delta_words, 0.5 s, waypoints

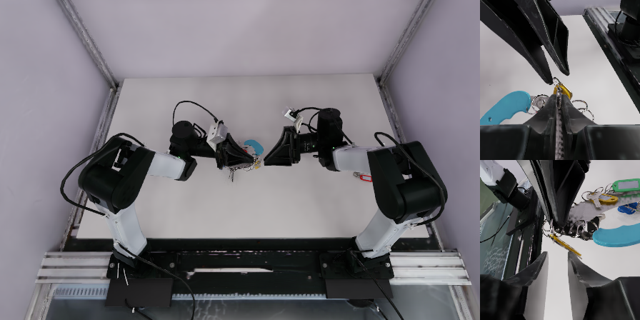R 66 694 396, -100 6 -7, -1 60 80, 15. L 5 686 394, 99 -4 -15, -15 -3 -99, 2. Camera 853, -3 87 49, 100 3 0

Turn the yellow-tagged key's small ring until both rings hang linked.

R left 4 up 7 near 1 tipaway 2 ccw 1 tipleft 1 L right 2 up 1 near 3 tipaway 0 close 2
